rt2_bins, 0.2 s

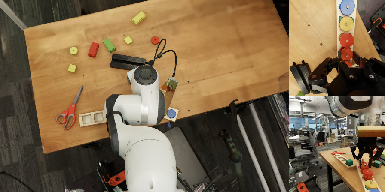R 347 -151 50, -1 0 -100, -69 72 1, 35. Camera 119 -40 1118, 23 -11 -97, -44 -90 0

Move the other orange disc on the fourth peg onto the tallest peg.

0 128 128 143 128 128 128 255
